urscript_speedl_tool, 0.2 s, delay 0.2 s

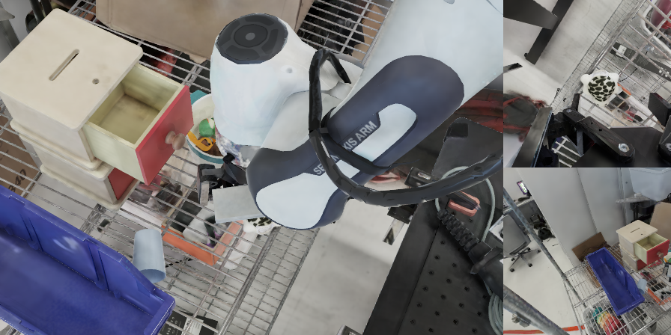R 3 801 404, 1 100 -1, -99 1 -17, 87. Camera 864, 0 87 50, 100 0 0

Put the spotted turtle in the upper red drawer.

speedl(in_tool([0.001, 0.001, 0.076, 0.00, -0.01, -0.01]), a=5)
rq_move(3)
